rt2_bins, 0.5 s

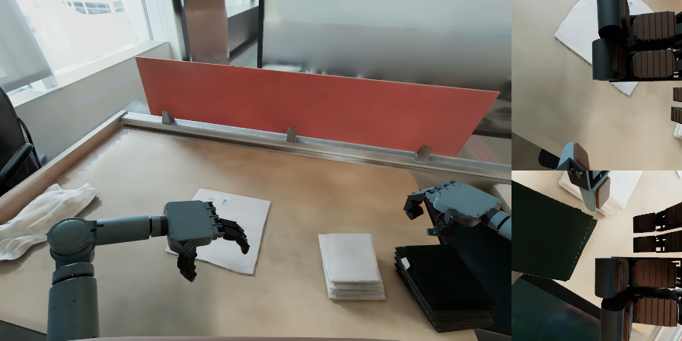R 469 -472 193, -11 0 -99, -99 1 11, 47, tips -73 -71 110, -82 -128 117, -59 -140 115, -14 -82 62, 5 -92 53. L 360 103 187, -18 18 -97, 69 -68 -26, 124, tips -80 54 119, -108 193 102, -84 206 97, -12 82 61, 8 92 53. Base. Camera 58 -1 729, 76 -1 -65, 0 -100 2

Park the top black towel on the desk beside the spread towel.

0 128 128 100 128 128 128 170 128 128 128 128 128 128 128 128 128 128 128 128 128 128 128 128 128 100 128 128 128 39 128 128 128 128 128 128 128 128 128 128 128 128 128 128 128 128 128 128
